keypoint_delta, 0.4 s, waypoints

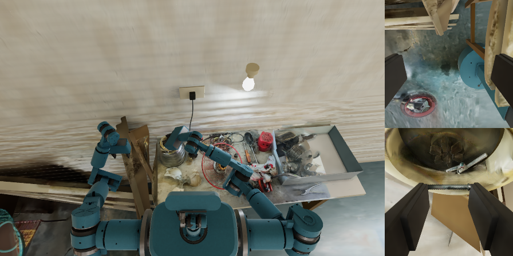R -172 1199 733, -62 70 36, -44 7 -89, 35. L -421 1192 620, 2 100 1, 100 -2 -1, 72. Camera 1405, -1 83 56, 100 1 0

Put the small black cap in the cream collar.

R510485495506499514494501486 L498498502500500500500500500
